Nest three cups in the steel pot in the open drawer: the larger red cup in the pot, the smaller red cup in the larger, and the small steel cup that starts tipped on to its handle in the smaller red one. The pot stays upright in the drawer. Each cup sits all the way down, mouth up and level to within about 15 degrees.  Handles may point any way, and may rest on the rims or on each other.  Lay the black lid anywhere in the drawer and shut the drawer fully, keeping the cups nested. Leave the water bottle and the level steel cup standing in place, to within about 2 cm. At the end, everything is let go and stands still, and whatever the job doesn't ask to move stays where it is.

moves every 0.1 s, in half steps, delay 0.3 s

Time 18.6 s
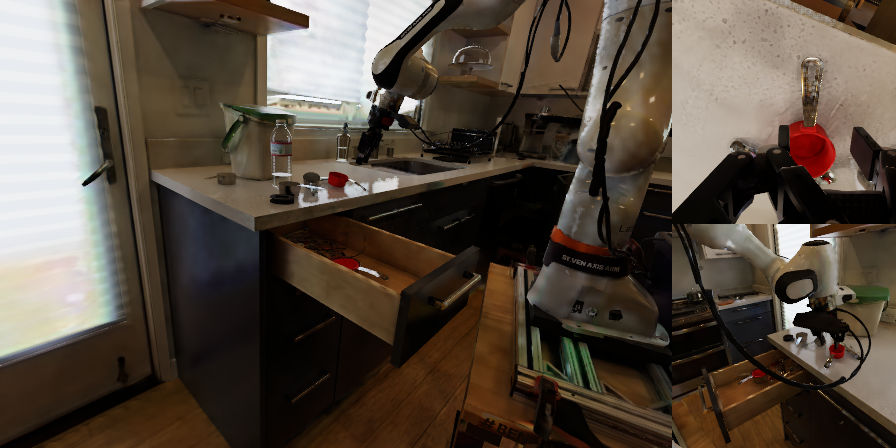C519 R522538512473596512459501409046e603428418

R496514501
R488528505
R481550508
R478566515502498501500
R476570521
R477566523
R480554522
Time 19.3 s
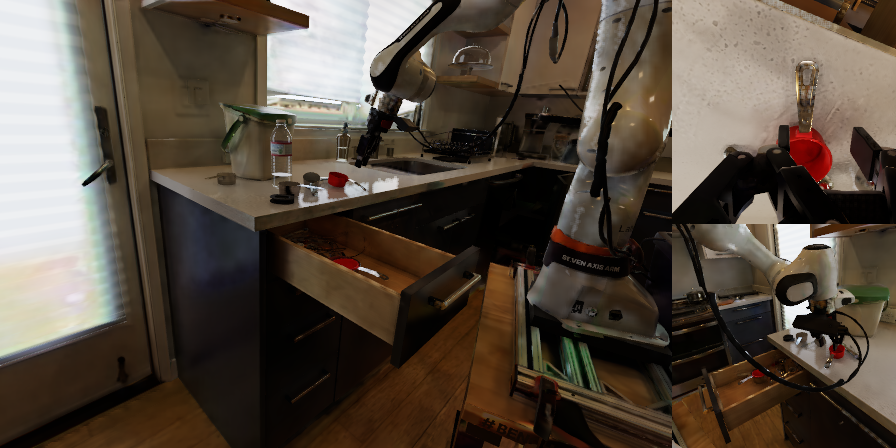C519 R521543511473596510460499408046e601429419

R482542520
R487530517505500503500
R494524515505500503500
R496516514506500502500
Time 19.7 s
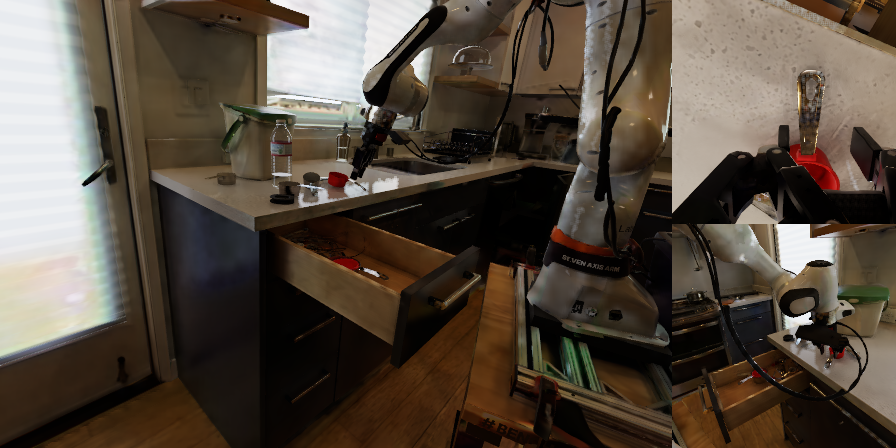C519 R519552512474596510460498408046e596432423

R496510514506500502500
R495504513506500502500
R495502513506500502500
R497502512506502502500
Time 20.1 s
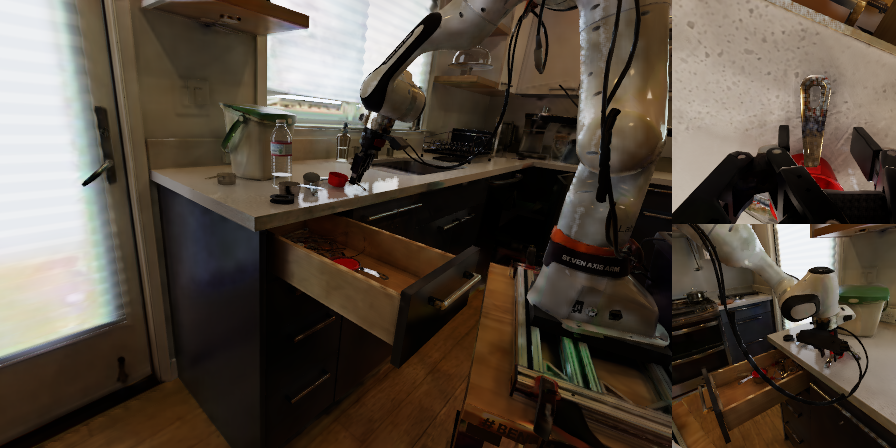C519 R519555512473596509461498408046e595433425

R497504512506502502500
R498504508
R499504504
hold
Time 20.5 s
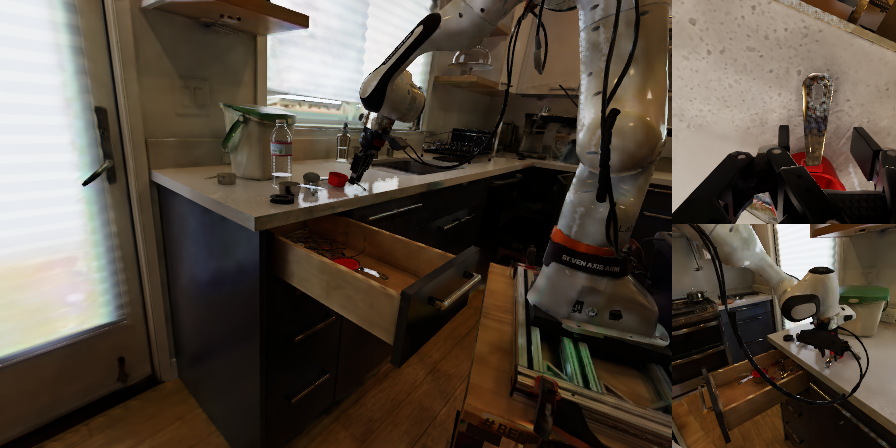C519 R518555513473596510460499408046e595434425

hold
hold
hold
hold
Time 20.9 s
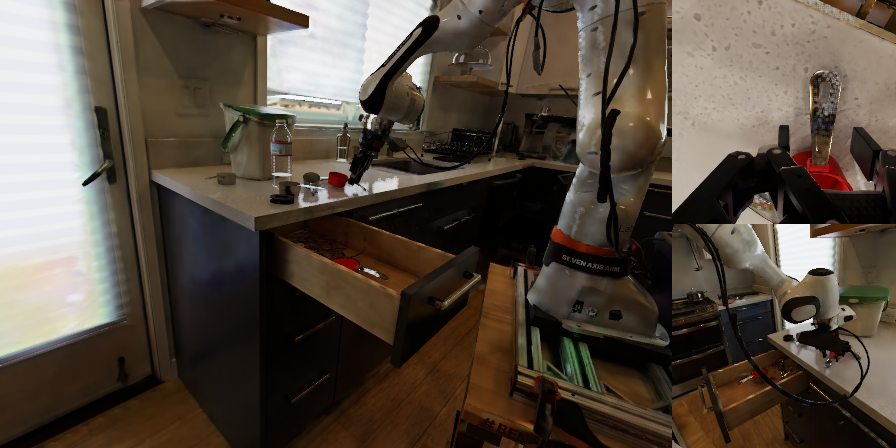C519 R518555514473595512460500408046e594434426

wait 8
R502498499500500500460
R502498501500500500460
R502498501500500500460
R502496501500500500466
R502498501500500500475
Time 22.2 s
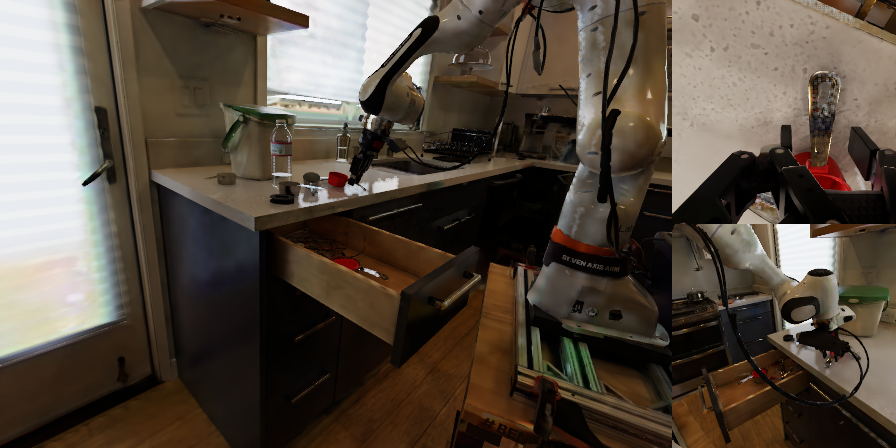C519 R518556514473595512460500408033e594434426

R502498501500500500484
R502498501500500500484
R500498500500500500484
hold
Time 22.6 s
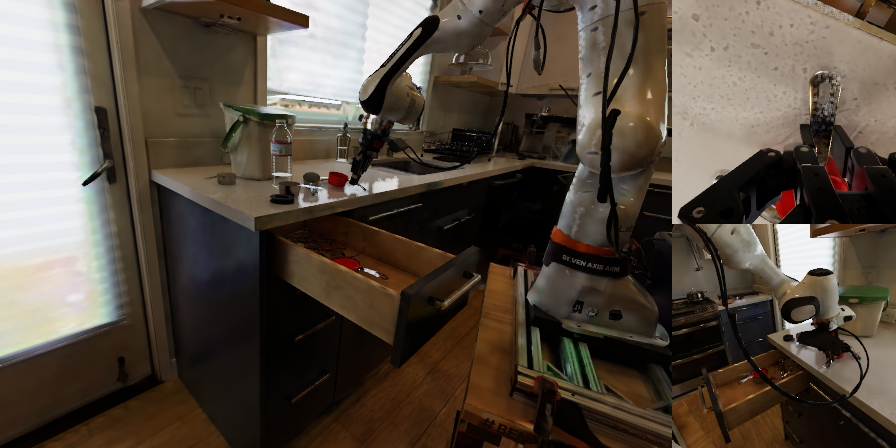C519 R518555514472595512460500408016e595433425

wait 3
R501484498
R501466498
R501446471
R504432445
R509440389496492493490
R514452344495486488490
R520474315492478481490
R523490301493474480490
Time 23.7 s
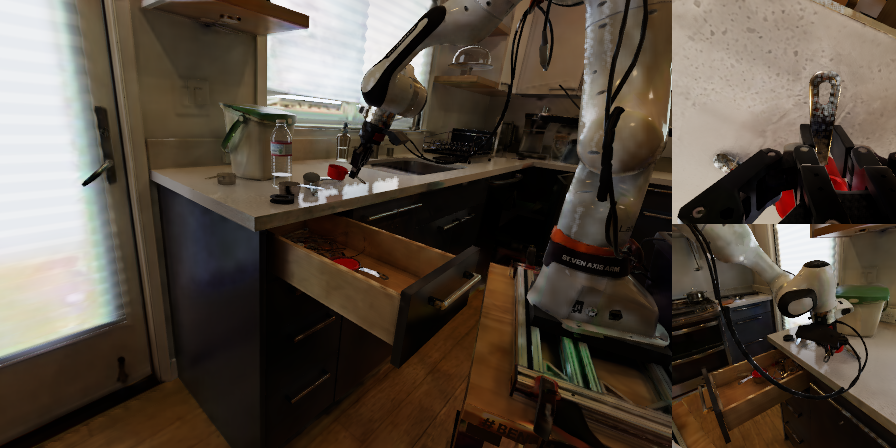C519 R517547509471595513461501408016e599430420

R526502300493470478490
R526506304494468476490
R527510311494466474490
R526512314495466472490
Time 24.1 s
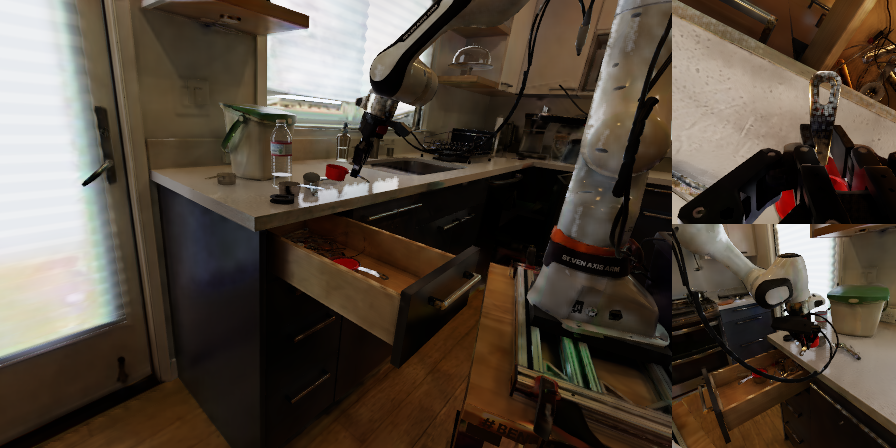C519 R517545481478597506475500403016e607425409

R524522320494468474490
R523532326496468474490
R520554361497474479490
R518572391501480482490
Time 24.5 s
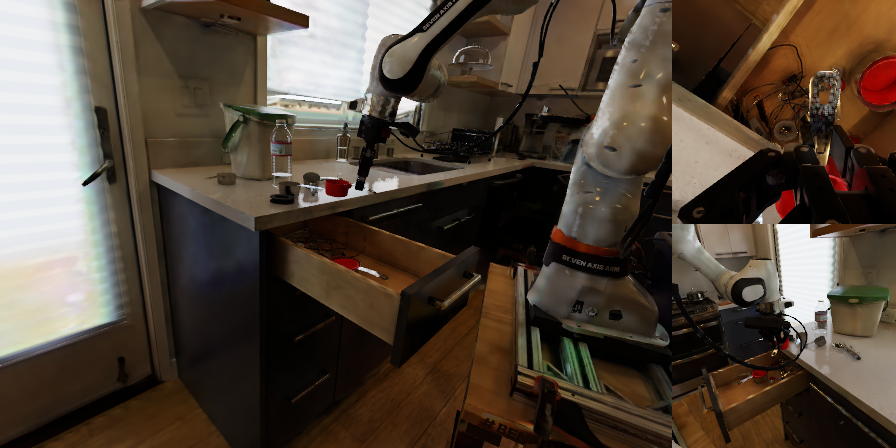C519 R518548451489599499494498400016e613423401

R513574441502488486490
R503572480503494490490
R493552502
R487532511
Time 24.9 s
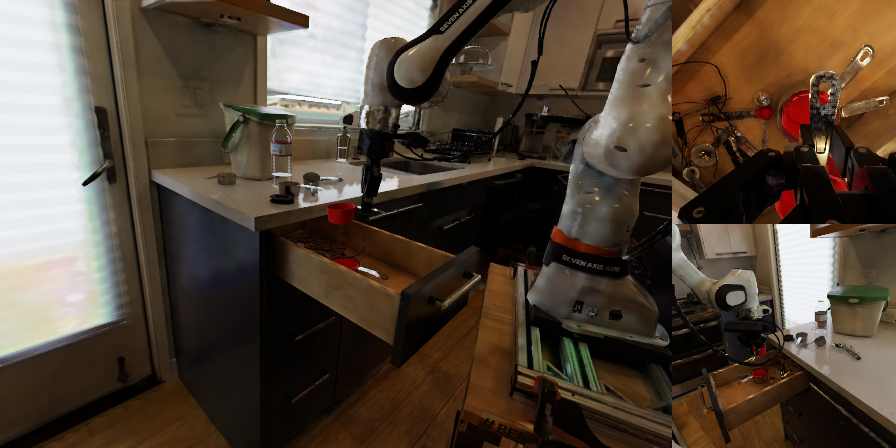C519 R522557430498600496507496400016e613423398

R485516511
R484506512
R482502512
R482502512
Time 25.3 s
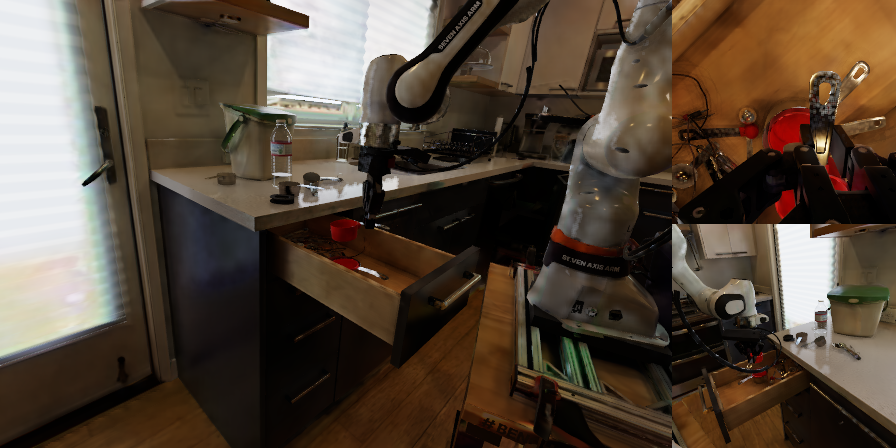C519 R523563428501600495508495400016e609424399

R485504511
R488504507
R493504504
R495504503
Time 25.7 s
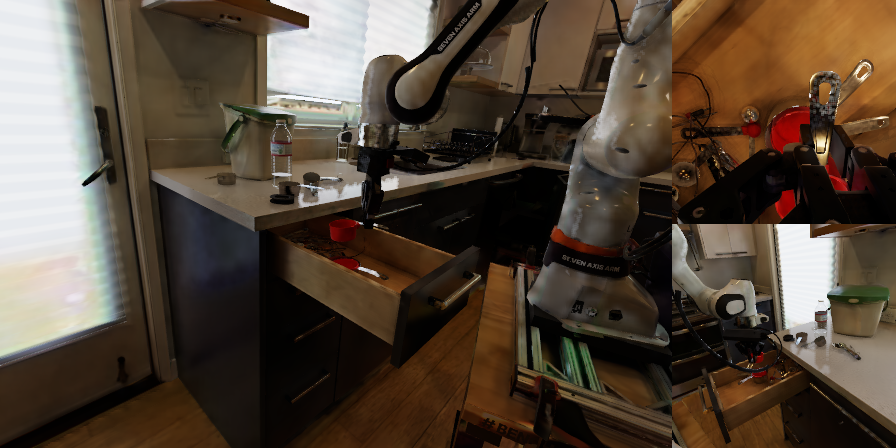C519 R522562429500600497508497400016e608424400

R500502500
hold
hold
hold
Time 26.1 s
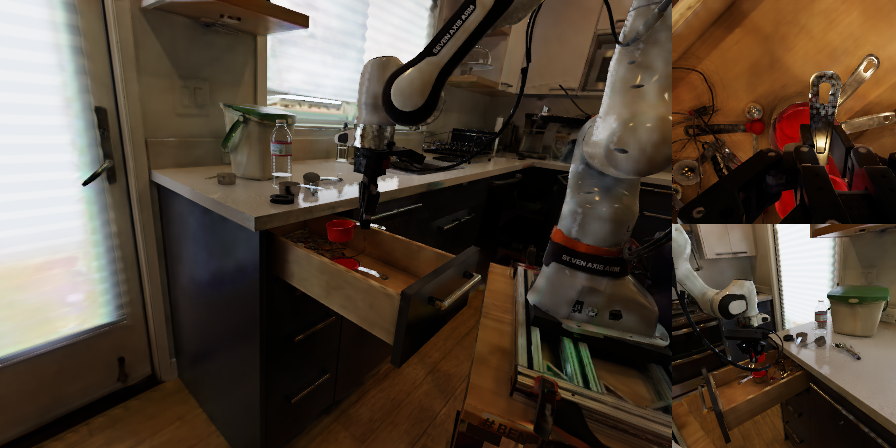C519 R521563430501600497507497400016e607424401

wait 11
R504516499499498502490
R506534500500496500490
R508556500500492500490
R508574500498490499490
R506580500498490499490
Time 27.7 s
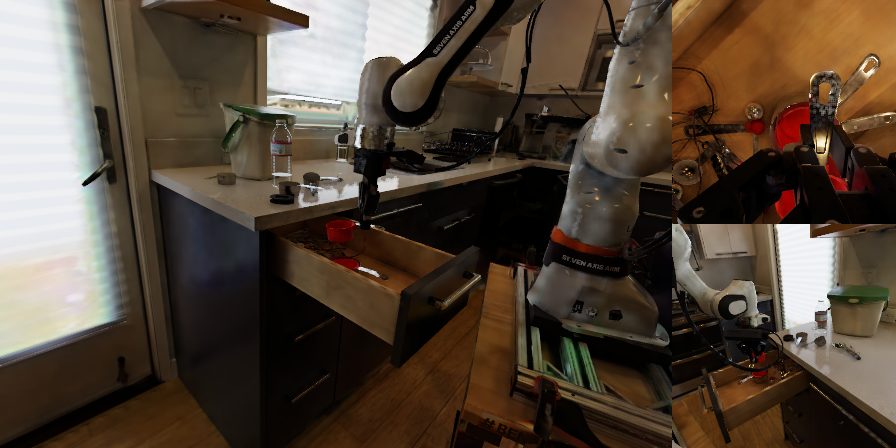C519 R521564430500600497507497400016e606424401

R504580501498490499490
R501572502499492498490
R499564502499494498490
R499556504
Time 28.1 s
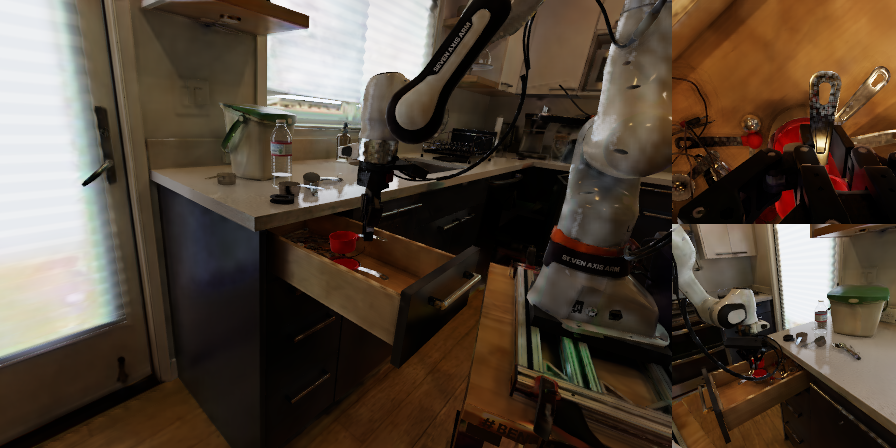C519 R524573429500600498510498400016e602426403

R499550504
R498544506
R498540506
R498534506
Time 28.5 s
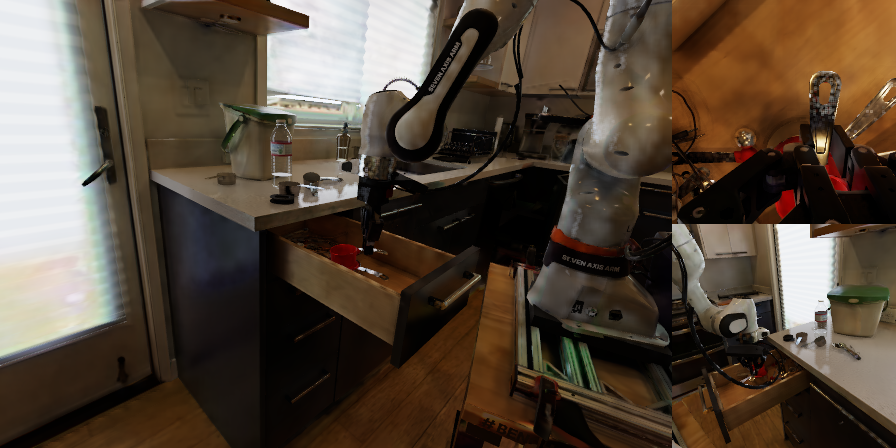C519 R524580429500600498511498401016e596428406

R498532506
R498526508
R498522508
R498518508
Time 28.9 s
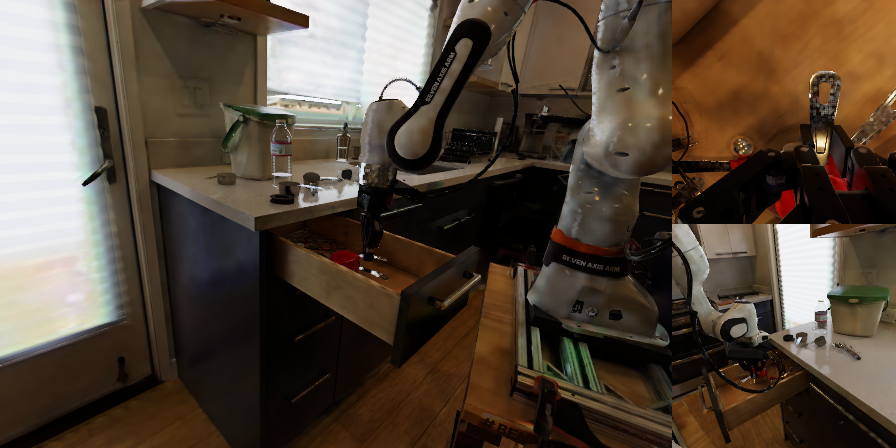C519 R524583429500600497511497401016e593429407

R498514508
R498514508
R498514508
R496514507
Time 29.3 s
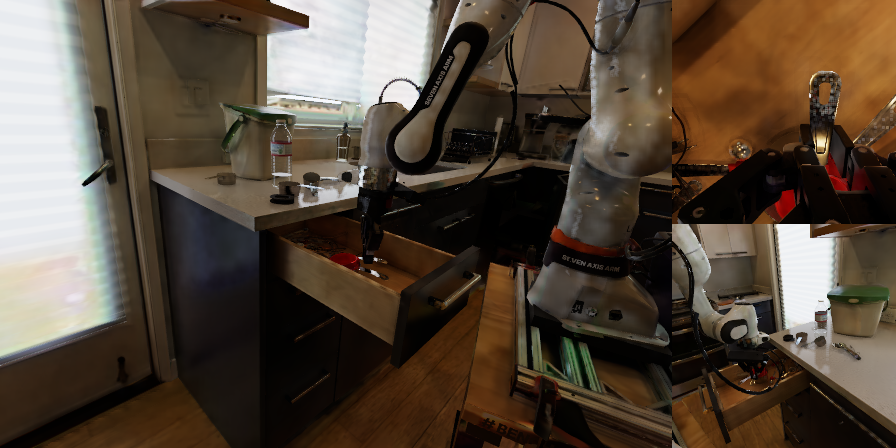C519 R525584429500600497511497401016e592430408

R496510507
R495506505
R493502502
R496500501
hold
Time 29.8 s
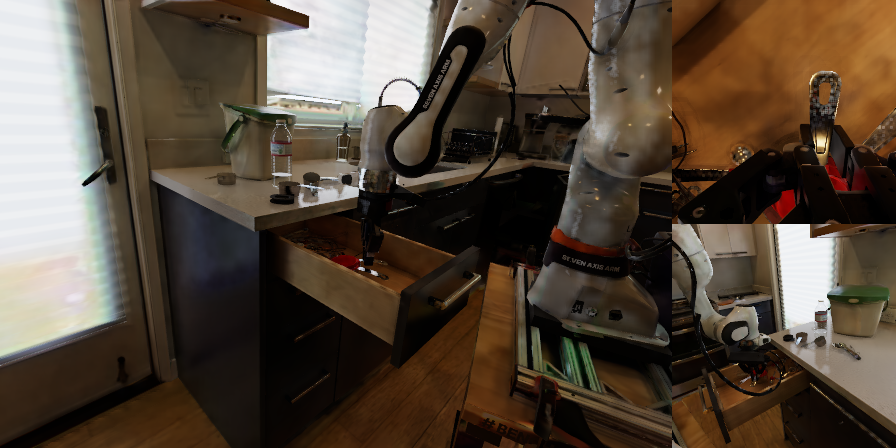C519 R525586430501600497512497401016e591430409

hold
hold
hold
hold
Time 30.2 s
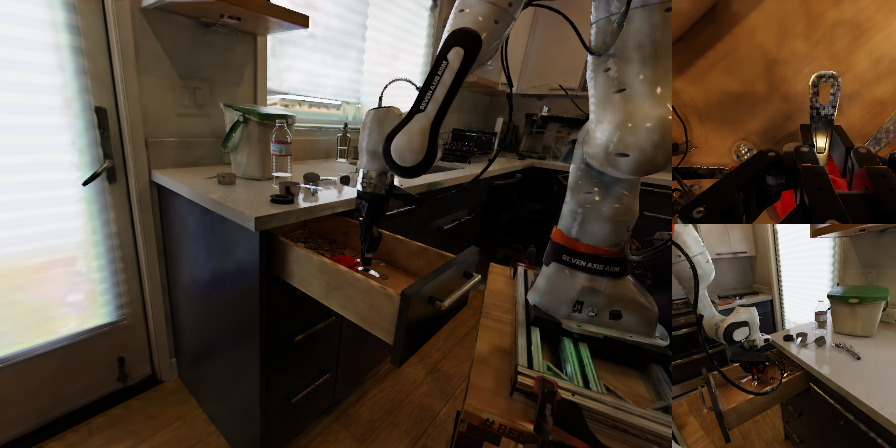C519 R524586430501600497512497401016e590431409

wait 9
R502498499500500500515
R502498499500500500515
R502498499500500500515
R502498499500500500509
hold
hold
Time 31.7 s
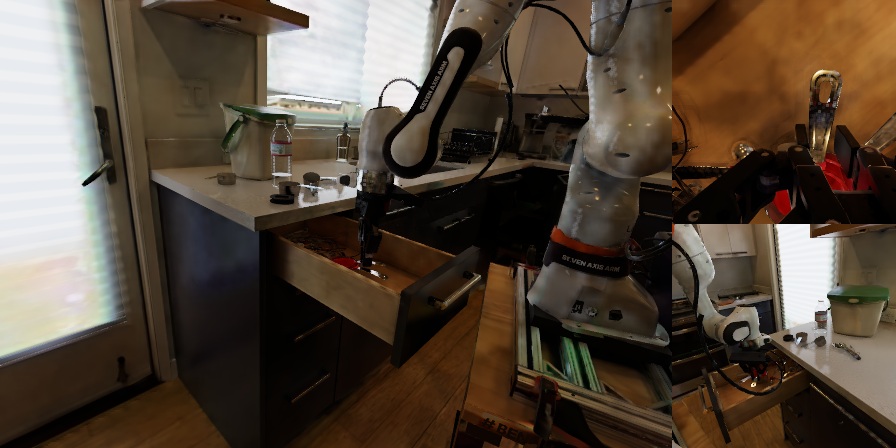C519 R524586430501600497512497401031e590431409

hold
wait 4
R500484500
R500468500
R497432503500502500500
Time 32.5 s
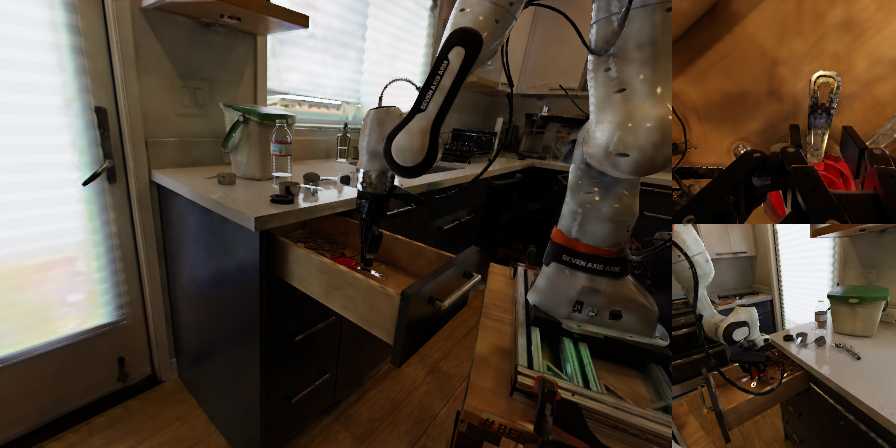C519 R524586430501600497512497401031e591430409

R496400507500506500500
R483370526504528507500
R469352546507550512500
R457364561511568515510
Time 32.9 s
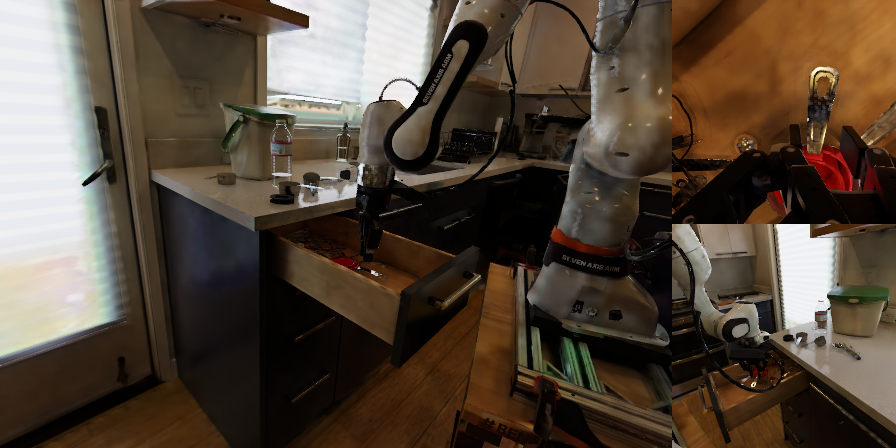C519 R524580430501600498512498401031e596428406

R450384572512578516510
R446414581514582516512
R442438588514586516500
R437458591514586516500
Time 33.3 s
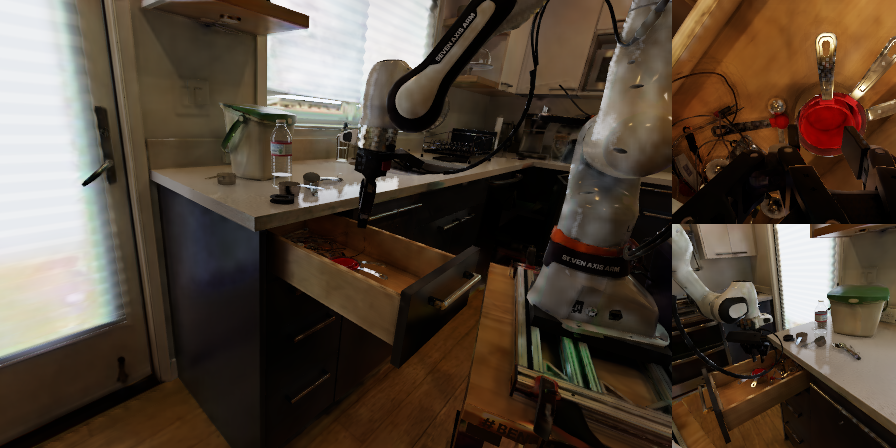C519 R518559438492600504484502401042e608424401

R431468591516586517500
R422476593516586519500
R413486595515586521500
R405490603513586522500
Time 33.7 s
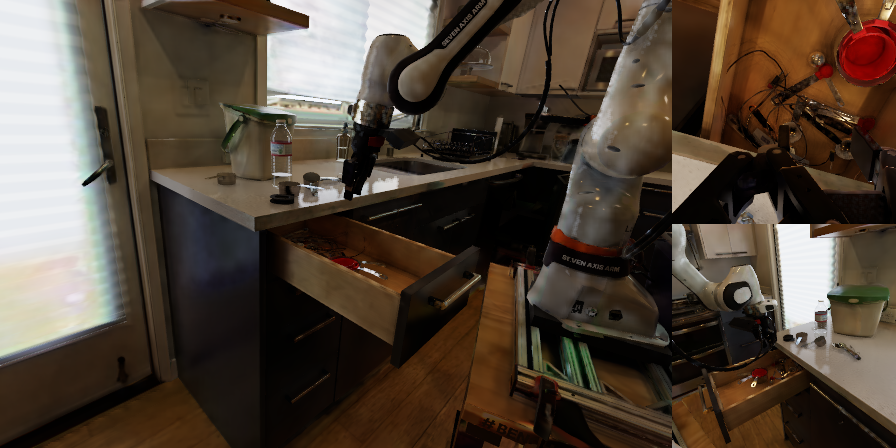C519 R512548451488598517444508417046e611423400

R399492610513584522500
R398494614511578520500
R400494614511570515500
R413500597508552510500
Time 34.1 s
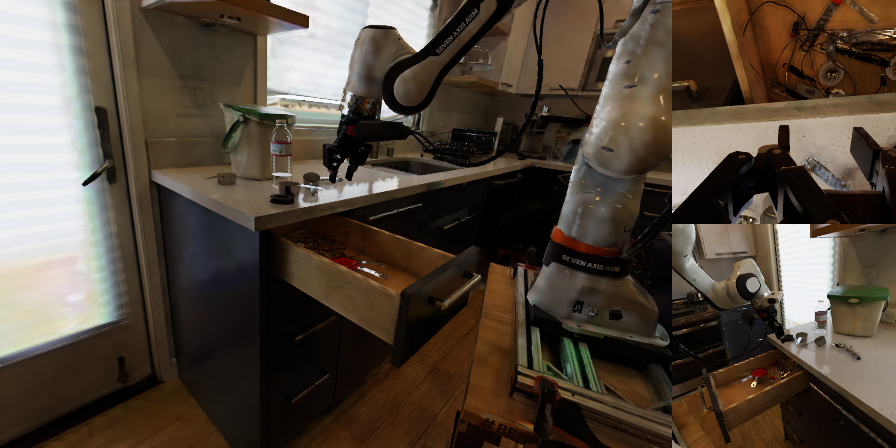C519 R503542464487594532414505449046e606425404

R426506578504538507500
R446514550501522502500
R464520528500512500500
R474520514501508498500
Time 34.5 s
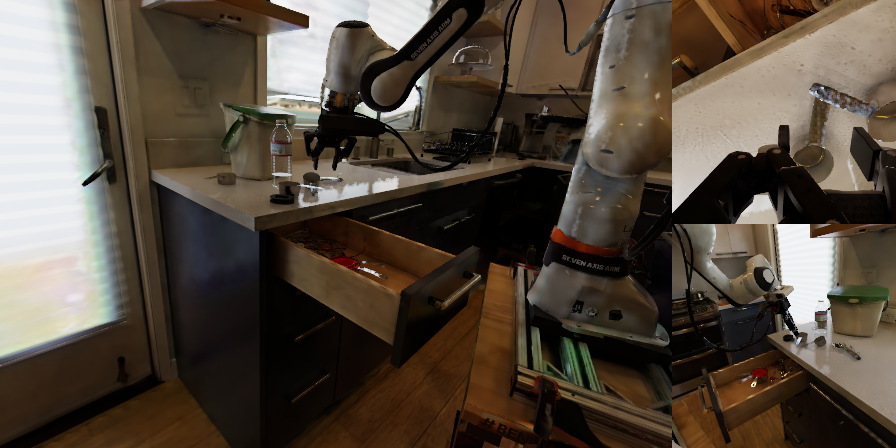C519 R492538478490591540403500476046e598428410

R481520509
R481520508
R484520506
R484518506
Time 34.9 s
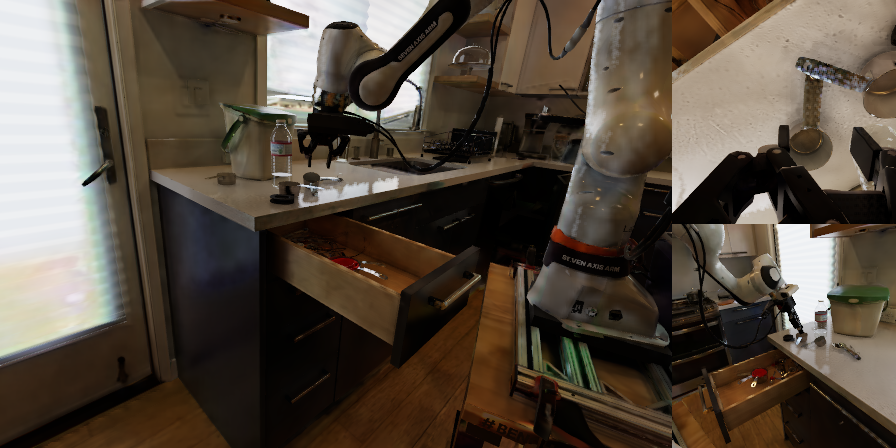C519 R490538481491591540402499480046e594430412

R488514505
R493508504
R498500501
hold
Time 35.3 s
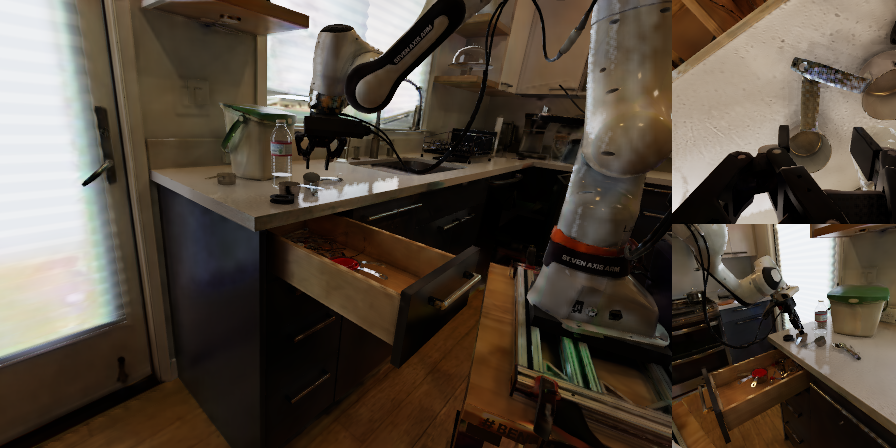C519 R488541482493591540402500482046e592431413

R503494497
R503496497
R503498495
R505498495
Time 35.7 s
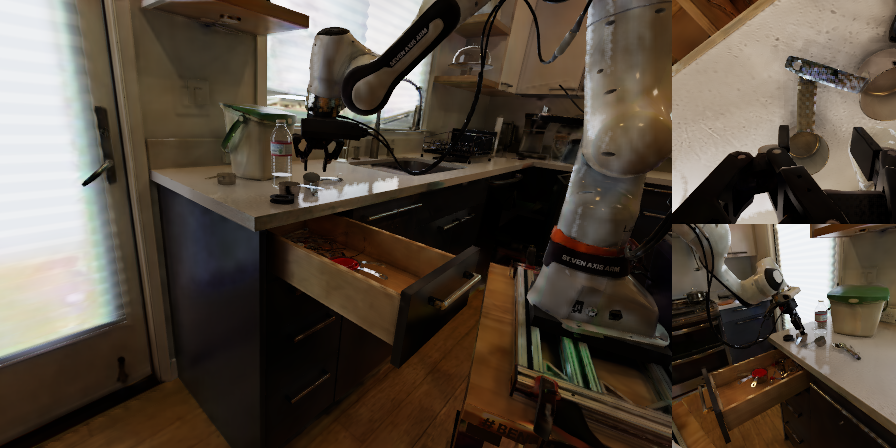C519 R487541482493591540402500482046e591431414

R505498497
R505498497
R505498497
R505498497
R505498497
R505498497
R505498497
R504500499
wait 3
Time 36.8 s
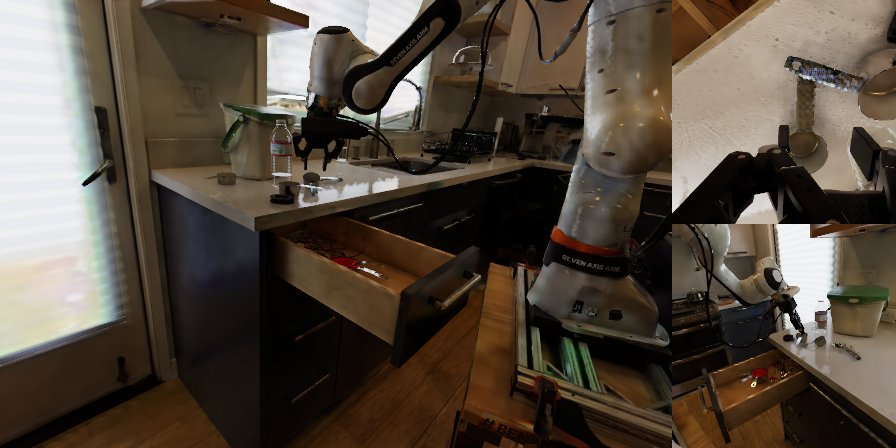C519 R487541482493591540402500482046e591431414

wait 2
R496514507500498500500
R494528515
R491548525498494501500
R486566531498492501500
R481572534499492504500
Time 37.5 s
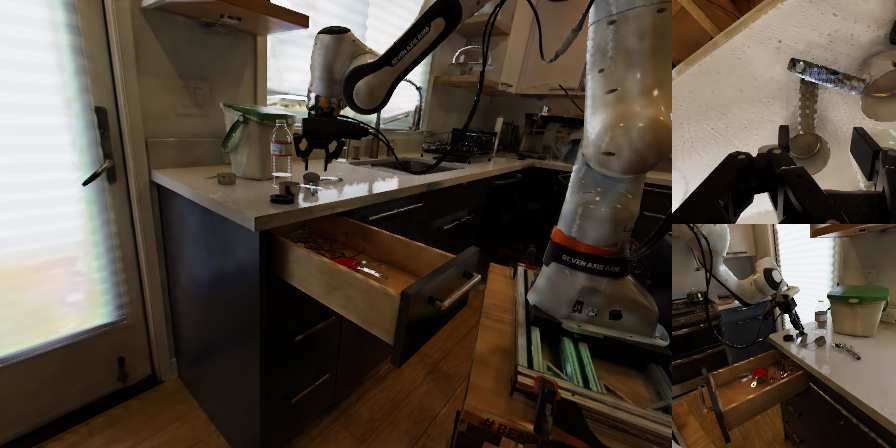C519 R488541482493591541402501482046e591431414

R477572533499492504500
R476562529499494504500
R475550524
R475538523
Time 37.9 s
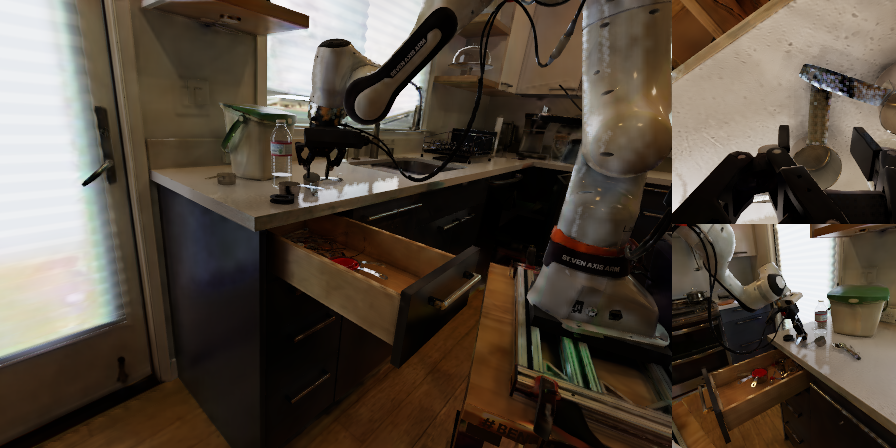C519 R489549485493591540402502480046e589433417

R478532521
R477522519
R477516517
R476512514
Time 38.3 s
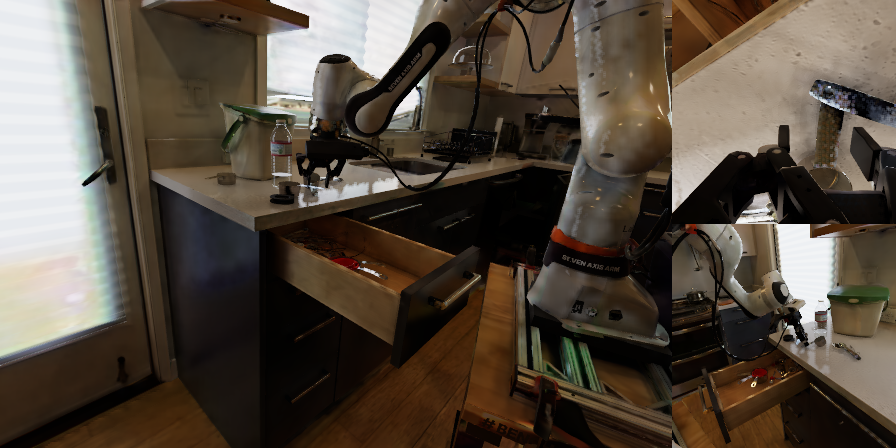C519 R490555486493592539402502479046e587435419

R476510514
R476510514
R476512514
R480512511
R485510509
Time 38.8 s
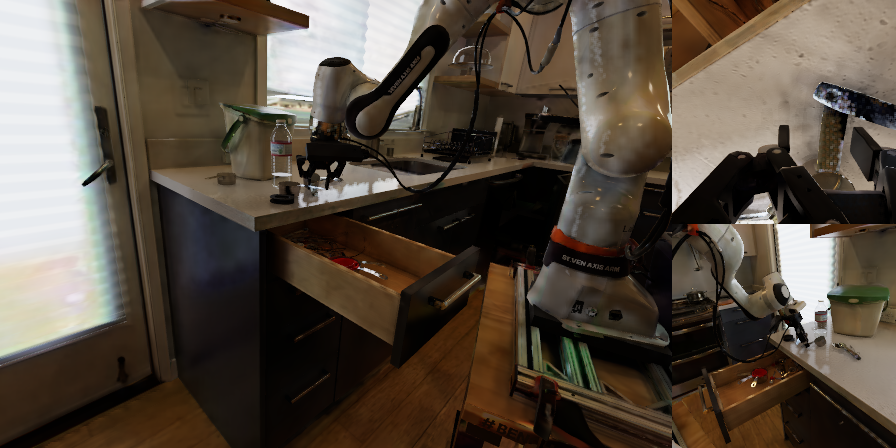C519 R489555487493592539402502479046e586436420

R491506504
R494500500
R499496498
R501496496
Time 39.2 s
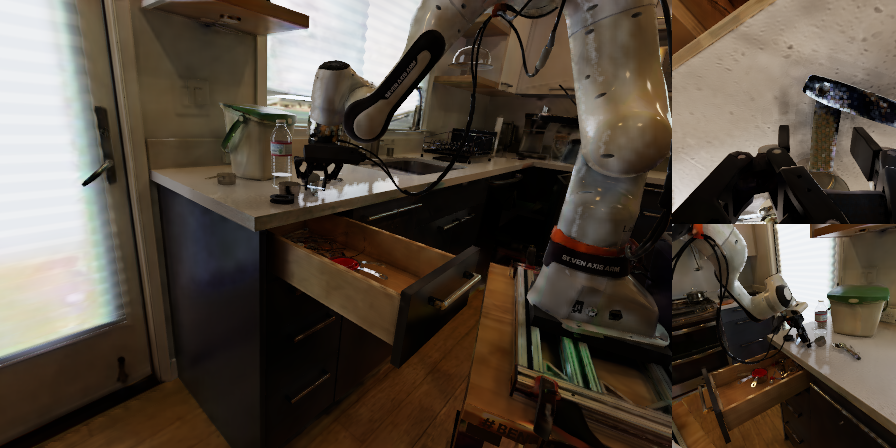C519 R487557489491592539402500478046e584437421

R503496497
R505498497
R504498499
R504498499
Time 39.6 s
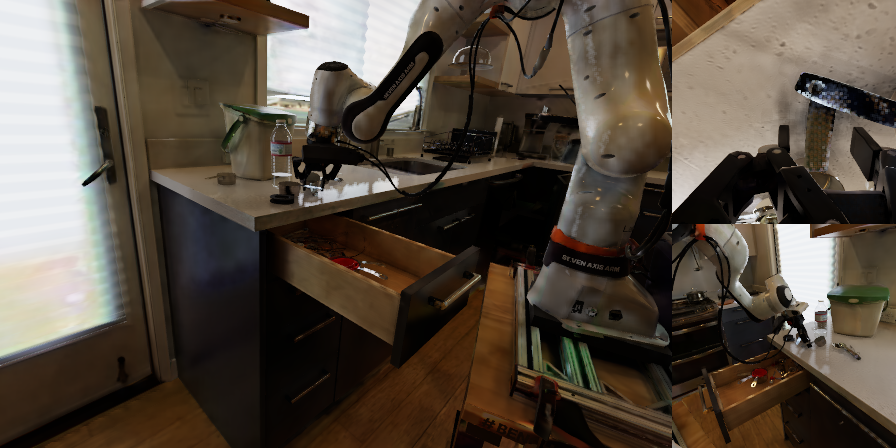C519 R486557489491591539402500478046e584437421

R504498499
R505498497
R505498497
R505498497
R505498497
R505498497
R505498497
R505498497
R505498497
R504498499500500500460
R504498499500500500460
R502500501500500500460
R500500500500500500466
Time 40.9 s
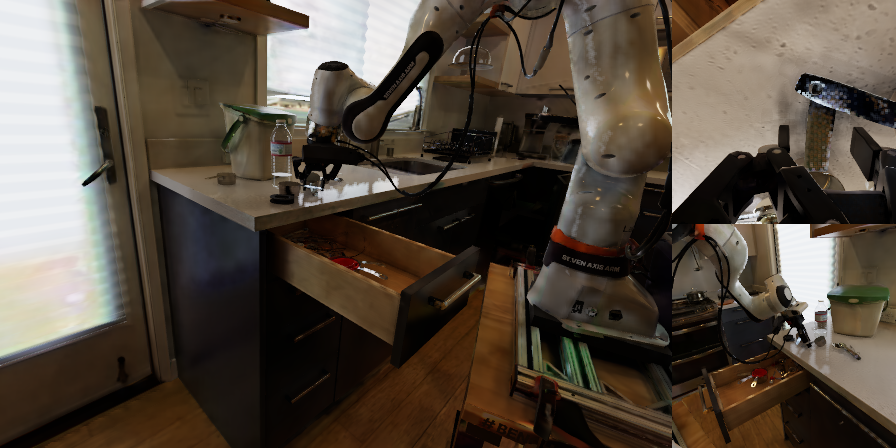C519 R487557489491591540402500478043e584437421

R500500500500500500475
R500500500500500500481
R500500500500500500481
R500500500500500500481
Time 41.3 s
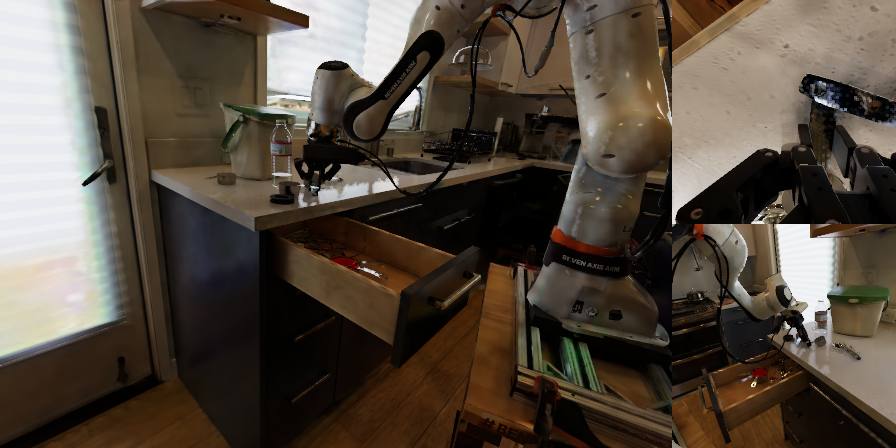C519 R487557489491591540402500478018e584437421

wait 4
R504488507
R511476513
R525452521
R537430526
R552424499495498497490
R560426470491496494490
R563444411482492489490
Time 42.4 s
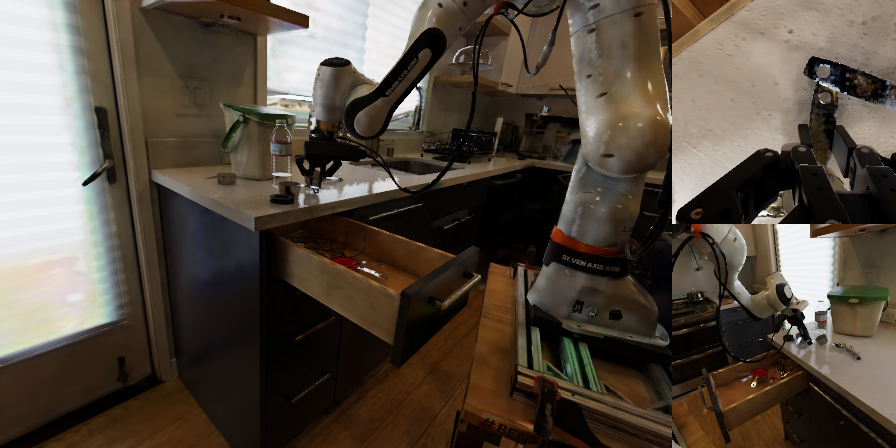C519 R488552491490591541402499479018e587435419

R564462368476488488490
R561482338469484484490
R560494326465482483490
R556502325461480482490
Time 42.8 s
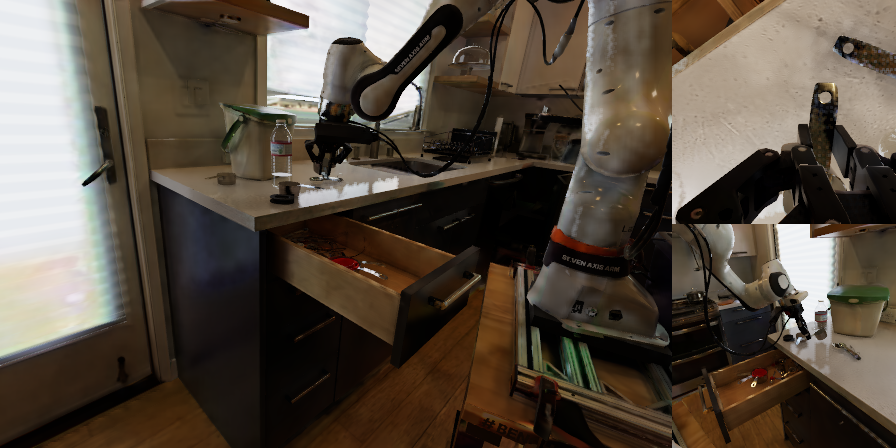C519 R496543484492593535402500478018e595430414

R552506325459480481490
R548510326459480483490
R543514329459480483490
R539526335460480485490
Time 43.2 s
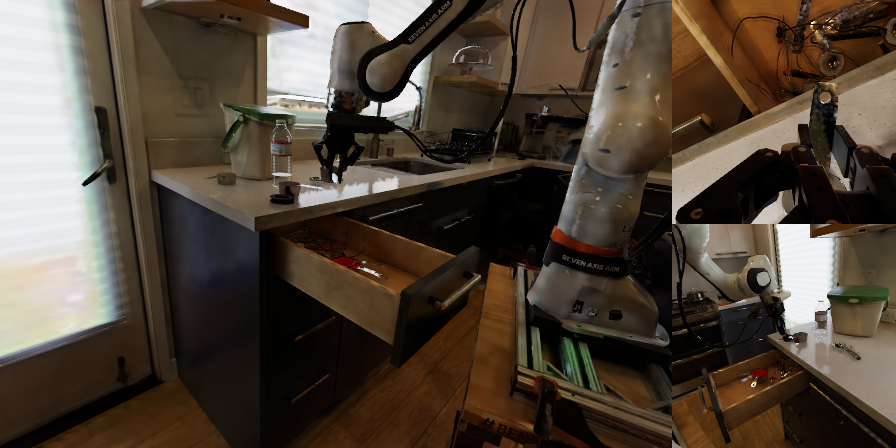C519 R504544458499599517405504470018e602426405

R538538338462482486490
R530556369470484490490
R522570398473488491490
R511568441481490495490
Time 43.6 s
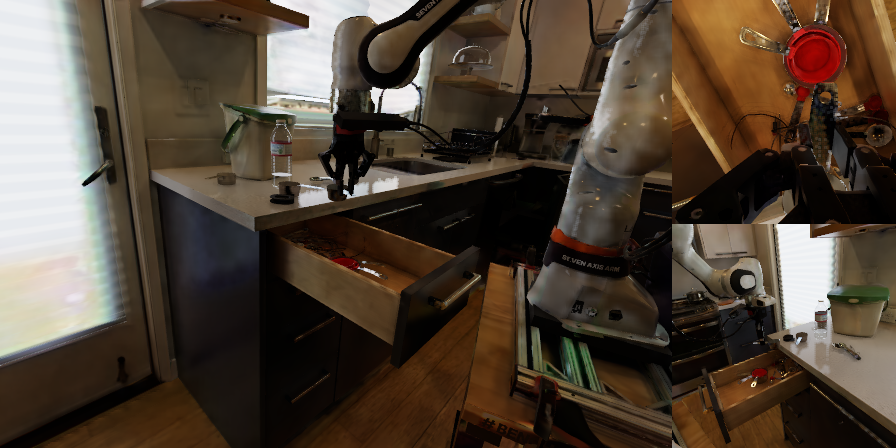C519 R510548432507600498408506462018e605425401

R495566472484494498490
R482546491489496501490
R476528496491496504490
R475514500493496504490
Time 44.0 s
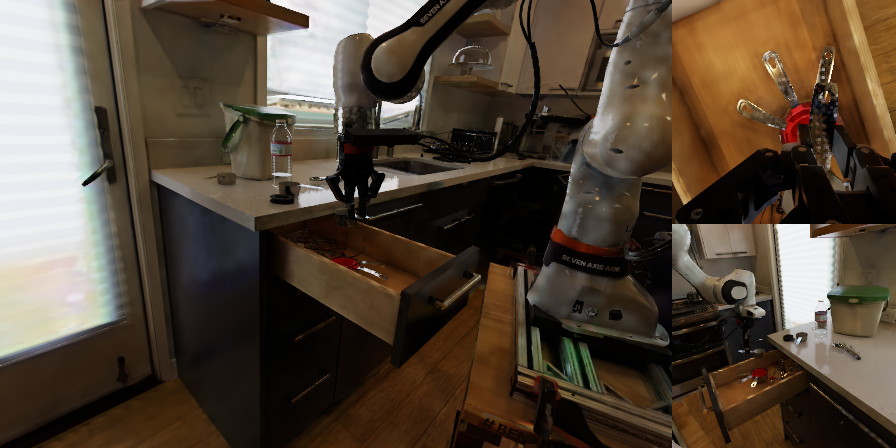C519 R516557420513599490410508458018e604425400

R473504499495498505490
R473500501494498507490
R473500501494498507490
R477502500495498505490
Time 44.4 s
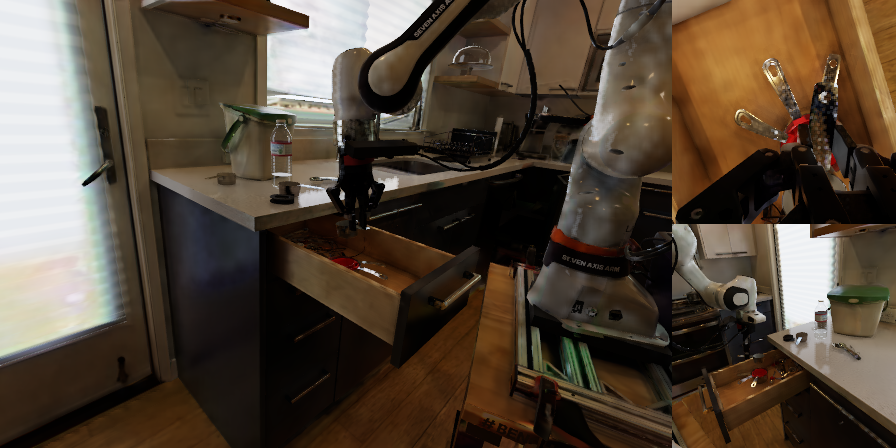C519 R516561419514598488410508457018e601426402

R483502502
R489504501
R494502498
hold
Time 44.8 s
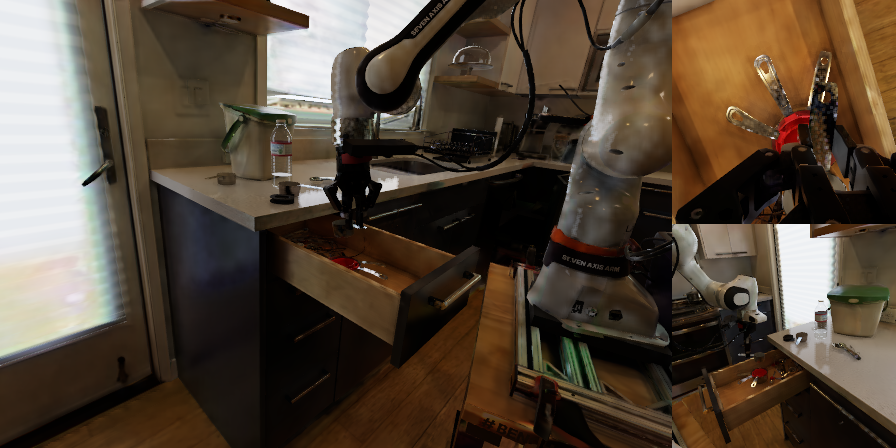C519 R514561419512598487410505456018e600426402

hold
hold
hold
hold
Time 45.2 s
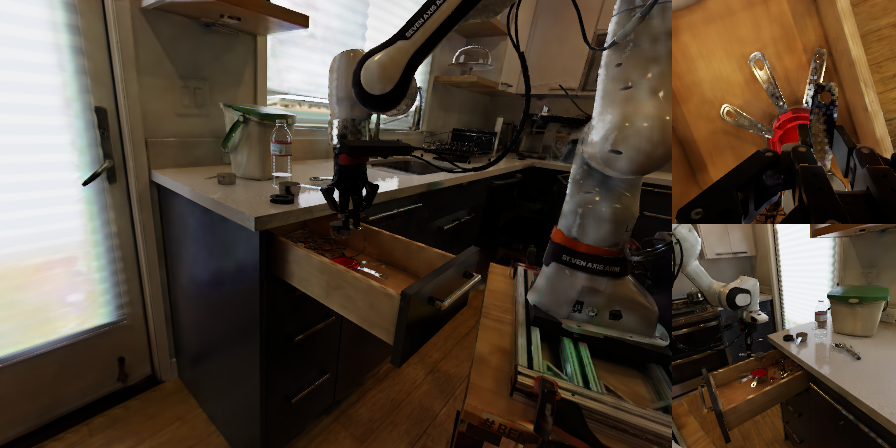C519 R513561419512598486410504456018e599426403

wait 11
R504500499
R504502499
R504502499
hold
hold
hold
